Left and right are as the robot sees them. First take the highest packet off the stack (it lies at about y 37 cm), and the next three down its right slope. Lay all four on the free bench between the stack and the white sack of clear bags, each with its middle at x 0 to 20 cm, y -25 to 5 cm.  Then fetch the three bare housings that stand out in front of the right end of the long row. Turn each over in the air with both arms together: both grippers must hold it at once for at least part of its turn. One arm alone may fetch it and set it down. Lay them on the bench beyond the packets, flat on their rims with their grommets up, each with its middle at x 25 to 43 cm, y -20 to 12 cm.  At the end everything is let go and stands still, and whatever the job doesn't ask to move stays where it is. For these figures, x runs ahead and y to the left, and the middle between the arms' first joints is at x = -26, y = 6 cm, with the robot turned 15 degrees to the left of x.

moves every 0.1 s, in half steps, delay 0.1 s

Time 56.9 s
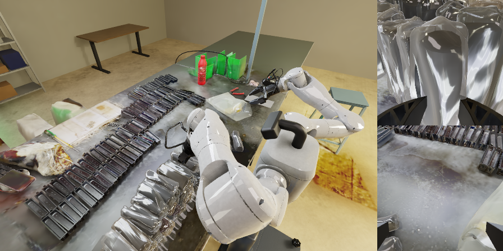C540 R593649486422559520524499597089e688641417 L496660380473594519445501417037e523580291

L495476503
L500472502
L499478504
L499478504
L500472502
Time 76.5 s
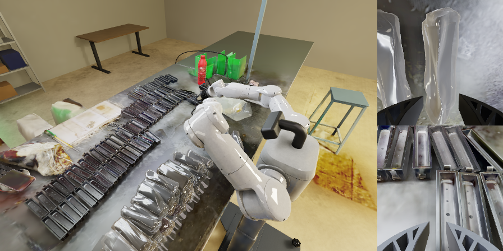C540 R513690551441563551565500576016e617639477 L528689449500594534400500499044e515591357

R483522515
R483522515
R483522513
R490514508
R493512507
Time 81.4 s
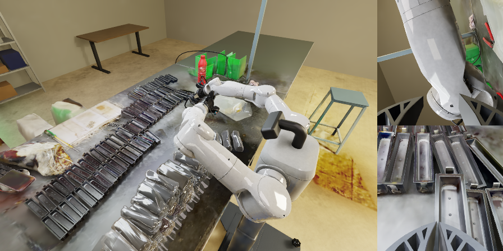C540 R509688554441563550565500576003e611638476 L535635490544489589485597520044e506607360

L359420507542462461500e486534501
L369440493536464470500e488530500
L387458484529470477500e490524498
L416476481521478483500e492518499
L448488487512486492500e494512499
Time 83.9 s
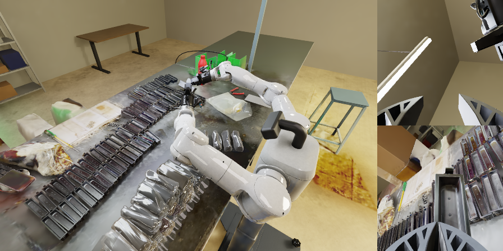C540 R499634517405531502526577558003e625634476 L502618488507452587500588548044e503615360

R529360418478478533497e531496495
R531384430483480527497e525496496
R528414448488486520497e519498497
R516448468494492511497e511498498
R506484487e504498499
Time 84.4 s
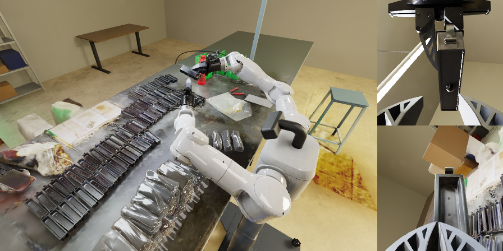C540 R505608501402509484500588548003e630633476 L502618488507452587500588548044e503615360

R501500496
R498504498
hold
R498504498
R498504498
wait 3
L500496510500500500506
L501490518500500500506
L504486525
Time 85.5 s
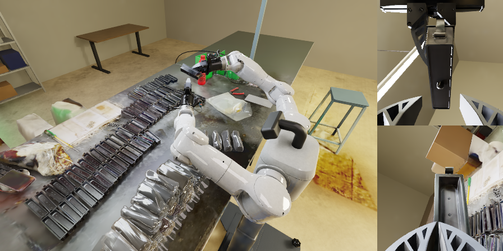C540 R506608501402509484500588548003e631633475 L502618490507452588500588548049e503615361

L506486525
L506488525
L506488525e524496527
L506486525e526494527
L510484526
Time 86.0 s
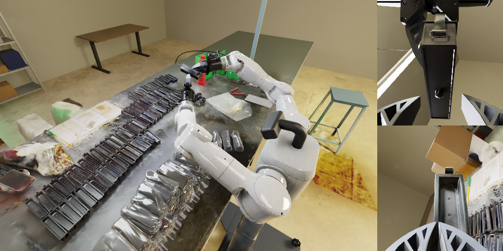C540 R506608501402509484500588548003e631633475 L502615496506452587501588548049e507615365

L505490515
L502494513
L503492517
L503490515
L504492511
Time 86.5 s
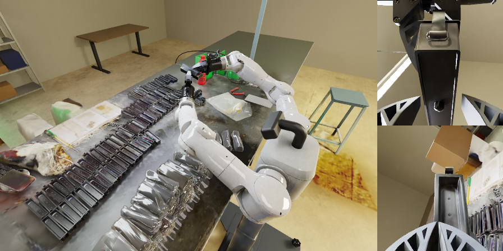C540 R506608501402509484500588548003e631633475 L503612500507452587500588548049e509616369

L503496507500502500460e512494510
L504498503500502500460e511494508
L504498501502500502464
L504498501502500502473
L504498501500500502473
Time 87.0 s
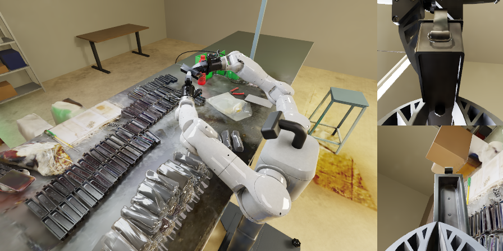C540 R506608501402509484500588548003e631634475 L503612501507452587501588548028e511615369

L504500501500500502473
R500498500491500515497 L502496498491500515490
R500498500483500527497 L498494498481502529490
R502500500478500533497 L499494496475502536490
R502500498478498533497 L499494496478500535490
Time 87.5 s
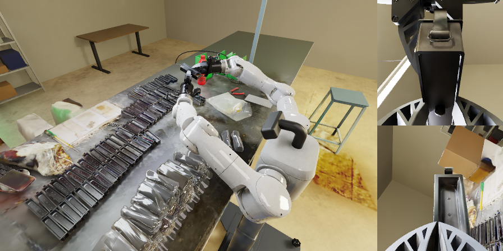C540 R505607501402492484486591539003e633636475 L502611500514463592486591539028e511609367

R502500500476500532497 L501494496476500534490
R502500500476500532497 L501494496476502534490
R502498500478500533497 L501492496476502534490
R502500500478500533497 L500492498478500535490
R502498502476500534497 L498490498477500537490
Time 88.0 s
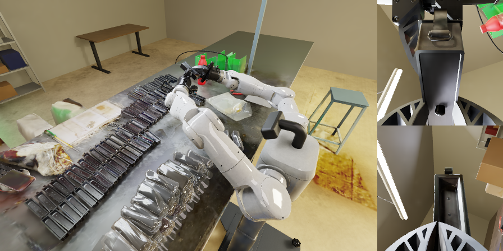C540 R506606501409460489458589520003e634641475 L502609500522488597459589520028e515598364

R502498502476500534497 L498492498476500534490
R500498502478500535497 L498492500476500534490
R502498502478500535497 L500490500478500535490
R502498502476500532497 L500492500477500537490
R501498504476500532497 L500492500478500535490
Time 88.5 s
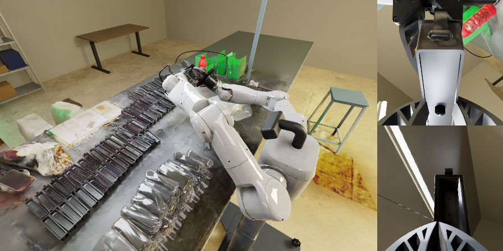C540 R506606501426433500433574503003e629647475 L502607500522515596434575503028e521592364

R499496504486502520514 L498494502486500522490
R499498504495502507513e490518498 L498498502497498508490
R502498502500500500510e500512498
hold
L498496500
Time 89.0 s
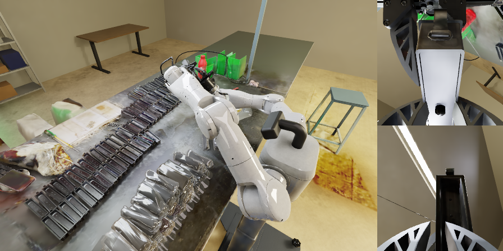C540 R506605501432427504427568498015e625651475 L502607500520523595427568499028e524591365

L496496499
L498496500
L496490491
L494486487
L494484487
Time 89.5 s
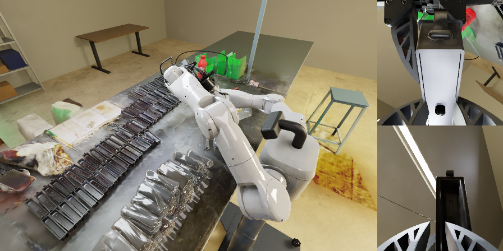C540 R506605501432427504427568498015e626650475 L501605499519522596427568499028e524590364

R500502500505500493500 L498488487
R500502500511500486500 L498490487
R502496502513502484500e521498498 L498490487e488496486
R502496500511500486500e517502497 L498492489e488498488
R504498499508500487500 L499490492
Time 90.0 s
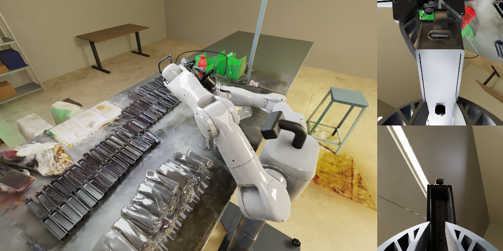C540 R506606501424435499435576504015e629649475 L500602496519522596427568499028e524588361

R502498498508500489500 L499494492
R500496498508500489500 L501492492
R502496498508500489500 L501492492
R502496498508500491500 L501494494
R500496498505500493500 L501496494
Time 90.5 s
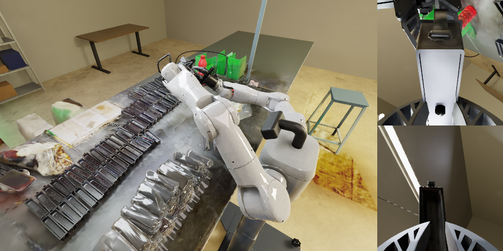C540 R506606501418443495443582510015e631648474 L500600494519522596427568499028e523587359

R500498498505500495500 L503498496
R502498498505500495500 L503496496
R500498498505500493500 L503496494
R500498500505500493500e504506499 L501496494
R500498498505498493500e502506498 L501496494
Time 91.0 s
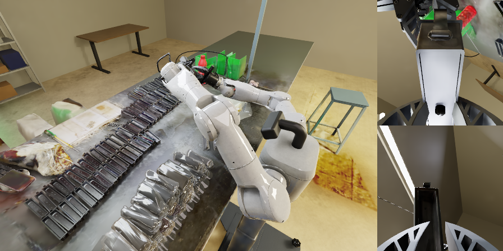C540 R506606501414449493449585514015e633646474 L499599493519522596427568498028e523586359

R502498500503498494500 L501496496
R500498500505500493500 L501496496
R502496500505502493500 L501494494
R502494500505500495500 L501494494
R502496498505500495500 L501496494
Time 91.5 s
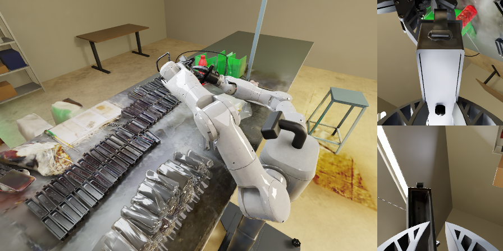C540 R506607501411455490454587516015e634646474 L499598492519522596427568499028e523585358

R502496500
R502496498
R501496496
R500496498
hold
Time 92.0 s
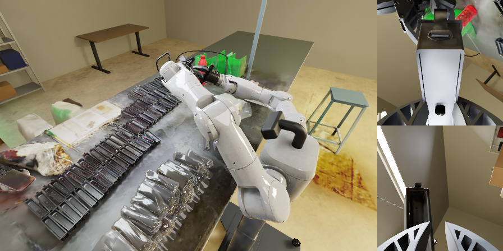C540 R506607501411456490455588518015e634646474 L499598491519522596427568499028e523585357

hold
hold
R496508499503500496500e498500500
R484534499511502486500e496498501
R469570501519504473500e491496503
R459608505525504460500e485494503
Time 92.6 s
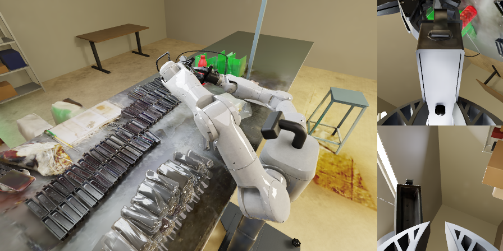C540 R503613501406466489465590526015e633645474 L499598491519523596427568499028e523585357

R455640512533508451500e481494505
R464660530541512442500e481492505
R481678547544514435500e479488504
R503678572548516434500e479486504
R526670592551518432500e477484504
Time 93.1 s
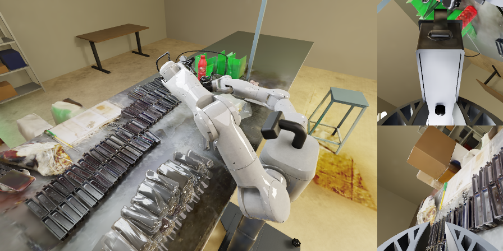C540 R497655511403523498517578561015e629642475 L499598491519522596427568499028e523585357

R547650612553522432500e477484504
R566622621552524434500e479482504
R578592622549522440500e481482503
R581560614546520449500e485484503
R574536599538518458500e487486502
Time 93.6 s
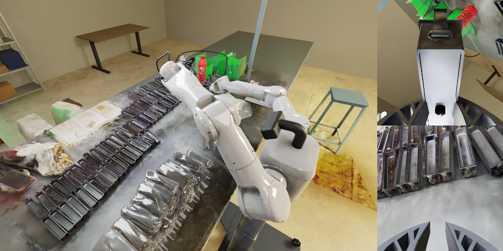C540 R515683542432563538561520576015e625639476 L499598491519522596427568499028e523585357

R558518571528512468500e489490502
R533506541518506481500e492494501
R512504514506502491500e496498501
hold
hold
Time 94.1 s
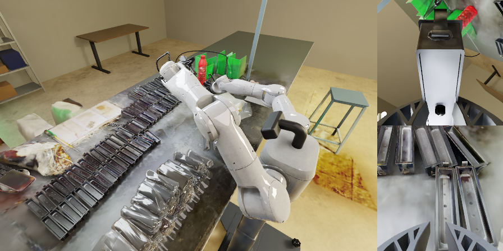C540 R523685552445567550567500574015e624637477 L499598491519522596427568499028e523585357

hold
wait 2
L501518504496500501490e499506506
L506568511483498505490e497514516
L511636520466496510490e495526528
L523694520453498514490e493540539
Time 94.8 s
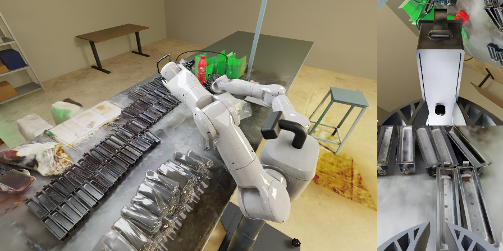C540 R523685552445567550567500574015e623637477 L499611493516535592424564489028e522588360

L528726511448498519490e494550548
L533740496445500525490e495556548
L540736481444502531490e497562550
L542716471447504533490e501564549
L544686467454506532490e504564545
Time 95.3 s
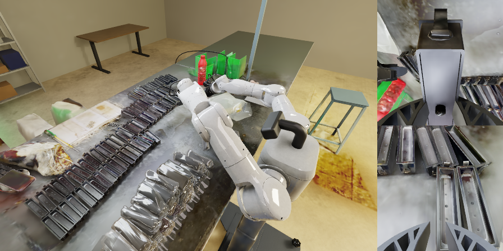C540 R523686552445567550567500574015e623637477 L505667490499576565411530464028e522600370

L540652469462508530490e507560540
L537616474471508525490e508552532
L526580478478506520490e508540524
L521548487488504512490e505526515
L511520498495502505490e503512507
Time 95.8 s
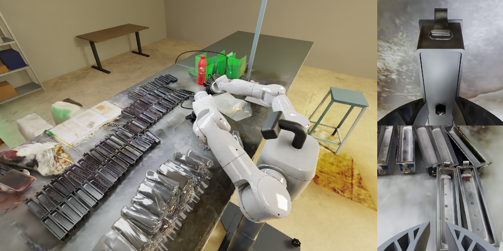C540 R523686552445567550567500574015e623637477 L511693484484587546406501465028e523610377

L504506501
hold
hold
hold
R495508507 L500514500
R488516512 L500526500
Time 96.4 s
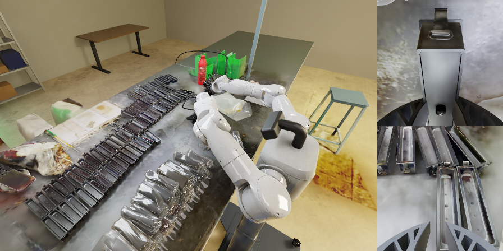C540 R522686552445567550567500574015e622637477 L512694484483588545406500465028e523612378

R485520514502500502500 L498528500
R485522514 L498526498
R487522516 L498518500
R485522516 L498514500e488516498
R485522514 L500508500500500500515e488514498
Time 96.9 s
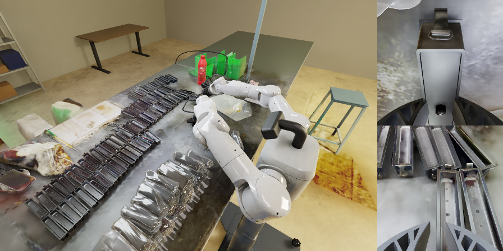C540 R518690556444566550567501574015e616639477 L512699484482587545406499466028e523614379

R487522514500498500500 L500504500500498498515
R485520516 L498502500500500500513
R487522518
R490514508
R495512507 L501490492
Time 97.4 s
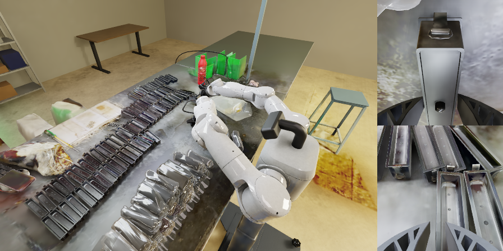C540 R515695559443566550566501575015e609640476 L512699484483588545406500466041e521615378

R492512509 L502480488
R492512509 L502472488
R495508507 L504470489
R499504504502500498484 L504470487
R500504502502500498484 L504472487e483486481
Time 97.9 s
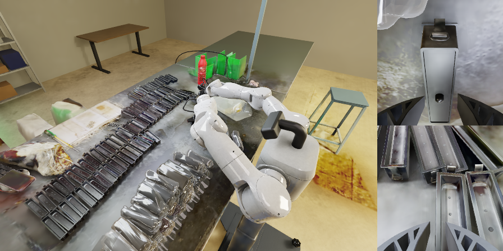C540 R513697561443566550566500575005e606641476 L513694481483588545406500466041e519611375

R500502500500500500495 L501482492e484496487
L503484496508498491509
L503484494513498486509
L499480494512498488505
R502490498 L501476494515498486500
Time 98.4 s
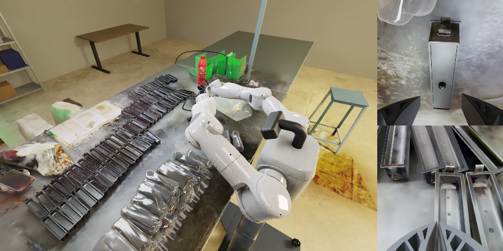C540 R513697561443566550566500575002e606641476 L513689479488585551407508464050e514609370

R505478495 L505470497517498483500
R503480496 L497480495510500490500
R500474500 L499480496512500488500
R502470498 L505476495517498483500
R500472500 L499482494510498490500
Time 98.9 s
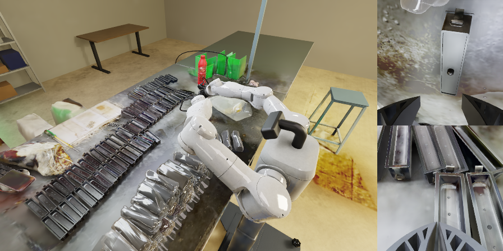C540 R514693559444566549566500575002e608640476 L515683479498578562410525465050e508608363

R502472498 L501484494510498490500
R503468496 L507476497517498483500
R500472500 L499482496512498488500
R500486502 L497496495
R500492500
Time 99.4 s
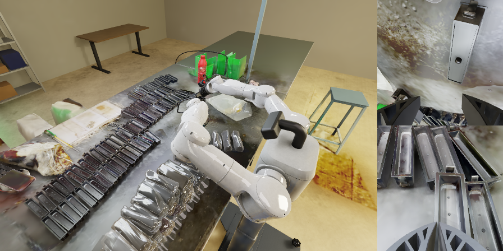C540 R514689559444566550566500575002e610638476 L515679478504573568413536467050e503608357

R500492502
R500492502
R500492502
R498494502
R500496500
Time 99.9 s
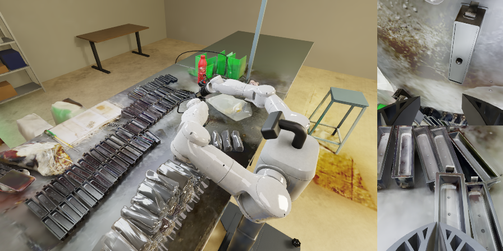C540 R514689559444566550566500575002e610638476 L515679478504573568413536467050e503608357

R500498500
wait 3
L504500501500500498500e500500500
L515498505502502490500e500500502
L528494511505502481500e500502502
L534492516509502475500e500504502
L543486520514502468500e499506504
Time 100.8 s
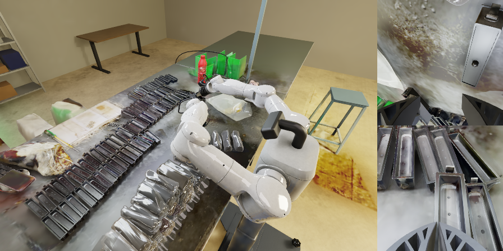C540 R514689559443566550566500575002e610638476 L521677480514569572417548470050e503609357

L546476525517500460500e499506504
L542466528520500457500e499506504
L535452533525498454500e499508506
L525438533527496452500e499508504
L510428532531494453500e499508504
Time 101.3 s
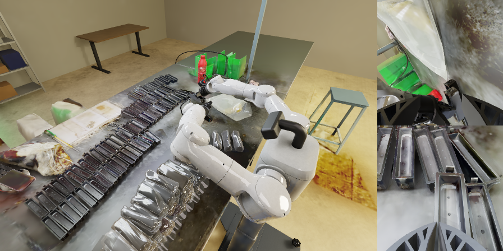C540 R514688559443566550566500575002e610638476 L532665488537540584445582485050e503610358

L492418531535490453500e499508504
L475414524536488456500e499508504
L460412517538486458500e499508504
L445414511537484462500e499510504
L435420502537482466500e499510504
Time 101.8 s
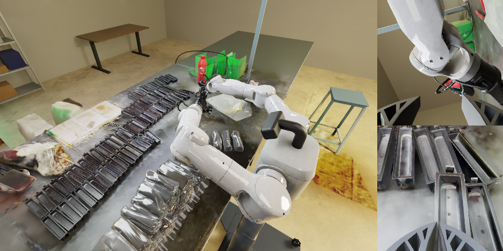C540 R514688559443566550566500575002e610638476 L525640494535493594482597514050e503613359

L428426495536480470500e499508504
L427436487533480475500e501508504
L430446483530482479500e501506504
L436456480527484485500e501506504
L449468481520486489500e499506504
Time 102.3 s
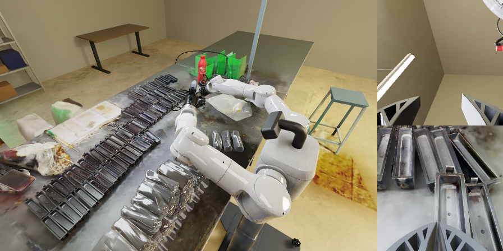C540 R514688559443566550566500575002e610638476 L507622490514458590499591542050e502614359

L462478485514490492500e500504502
L475488491509494496500e500502502
L486498498e502502502
L496504499
L498502500
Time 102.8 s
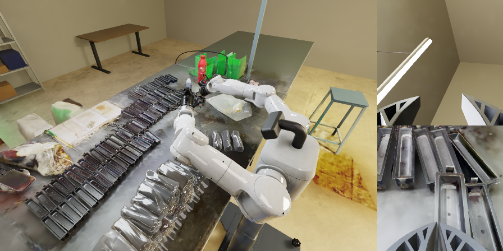C540 R514688559443566550566500575002e610638476 L502619488508451587500587549050e502615360

L500502502
hold
R497496495498500502498e502500500
R489484484492500509498e506498501
R476468465482500519498e514496501
R466446449475498528498e520494502
R459422436469496535498e526492503
